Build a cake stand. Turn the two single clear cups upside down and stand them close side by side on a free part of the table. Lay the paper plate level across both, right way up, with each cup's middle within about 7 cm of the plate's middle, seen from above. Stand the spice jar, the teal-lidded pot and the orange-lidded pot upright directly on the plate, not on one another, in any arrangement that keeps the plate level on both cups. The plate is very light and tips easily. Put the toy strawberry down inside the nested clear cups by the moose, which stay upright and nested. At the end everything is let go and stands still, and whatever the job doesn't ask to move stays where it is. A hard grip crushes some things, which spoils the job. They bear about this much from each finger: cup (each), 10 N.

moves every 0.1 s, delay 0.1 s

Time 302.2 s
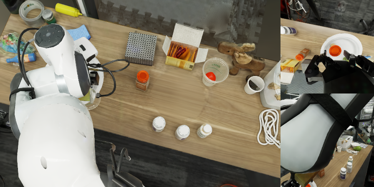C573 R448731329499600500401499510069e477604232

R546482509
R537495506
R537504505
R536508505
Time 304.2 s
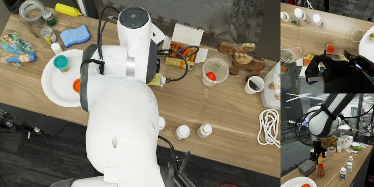C573 R496735338501600498400502510069e491607238

R506509512
R507509512
R507509512
R504508511
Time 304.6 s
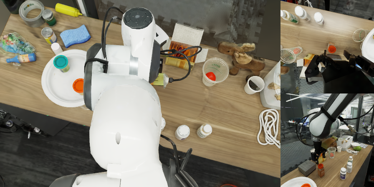C573 R498737339501600498400502509069e491608239

R502507511
R500505510
R499504510
R499504509
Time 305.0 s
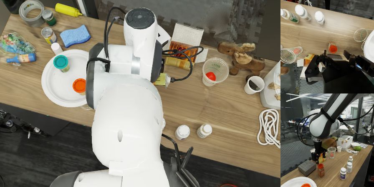C573 R499737340501600498400502509069e492608240

R499504509
R500504508
R500504506
R500502503
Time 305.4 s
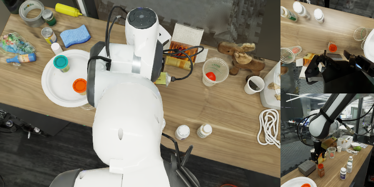C573 R499738341500600499400500510069e492609240

hold
R498499500
R498499499
R498499499
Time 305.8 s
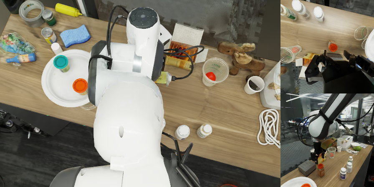C573 R499739342500600500400500509069e492610241

R498499498
R499499498
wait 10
R500509499
R501519499
R501520499
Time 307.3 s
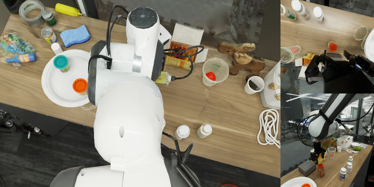C573 R499739342499600499400499509069e492610241

R501525501
R501526503
R501526504
R501522504
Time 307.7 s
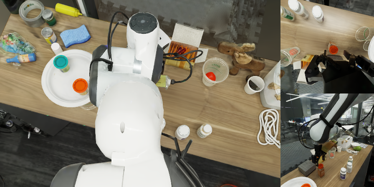C573 R499745341499600499400499510069e492612243

R501520505
R501517505
R501515506
R501515506
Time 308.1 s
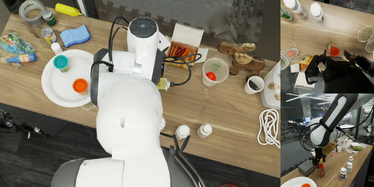C573 R499748340499600499401500510069e492614245

R501515506
R501515506
R501515506
R501513507
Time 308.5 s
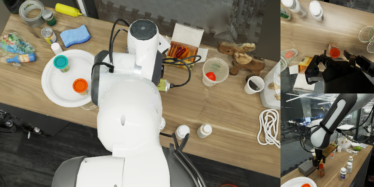C573 R499751340499600499401500510069e492615245

R500510507
R500508507
R500507507
R501506507
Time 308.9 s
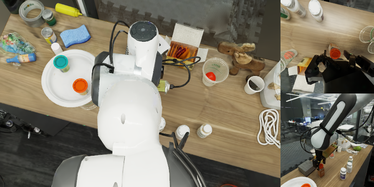C573 R499752340499600499401499510069e492615246

R501506507
R501506507
R501505506
R501503504500500500460
R500501502500500500460
